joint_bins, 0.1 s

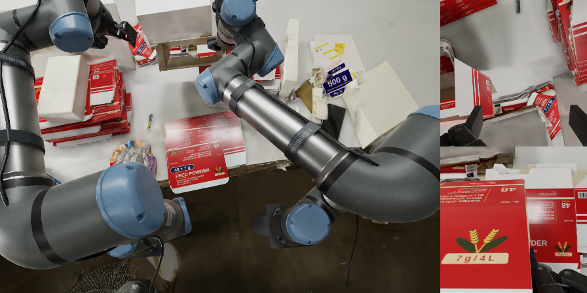R joints -53 -94 -100 -54 79 31, 589 -67 290, 41 6 -91, 7 -100 -4, 3. L joints -74 -91 -88 -80 81 206, 575 263 358, 21 -10 -97, 21 98 -6, 87. Camera 6 -18 979, 32 -2 -95, -6 -100 0

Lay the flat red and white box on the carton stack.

120 130 116 149 127 119 0 124 123 131 129 124 140 254
